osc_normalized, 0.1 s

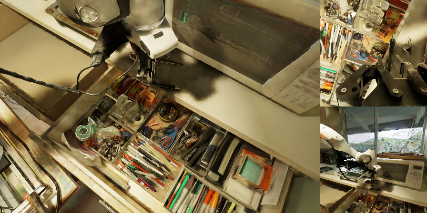R 542 -305 319, 1 0 -100, 88 47 1, 32. Camera 312 -543 757, 34 29 -89, 64 -77 0

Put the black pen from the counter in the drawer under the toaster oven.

[0.003, -0.002, -0.033, -0.002, 0.002, 0.008, 0.28]
